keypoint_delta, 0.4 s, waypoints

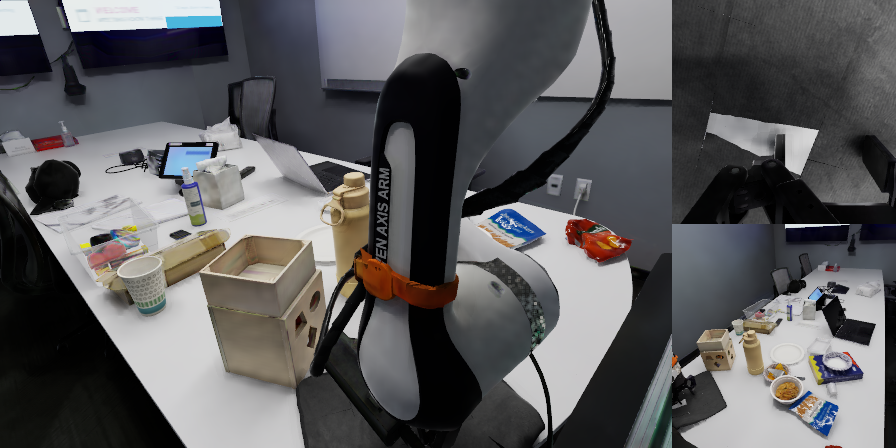R 57 485 358, -2 100 4, -52 -4 85, 59. Camera 495, -4 42 91, 100 9 0

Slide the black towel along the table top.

R485522475507496486505504494
